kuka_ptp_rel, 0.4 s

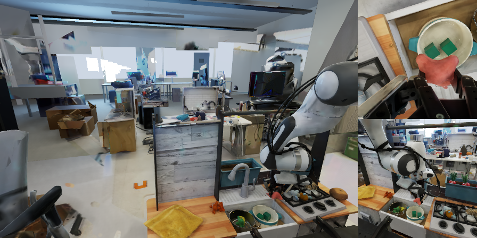R joints -7 52 -5 -107 8 161 -4, 598 -130 87, 3 -1 -100, 22 97 -1, 38. Camera -41 463 711, 95 -13 -28, -14 -99 0

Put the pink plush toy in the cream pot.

PTP_REL {A1 -0.02, A2 6.54, A3 1.04, A4 3.99, A5 -1.56, A6 1.55, A7 -1.13}
GRIP(0.1)
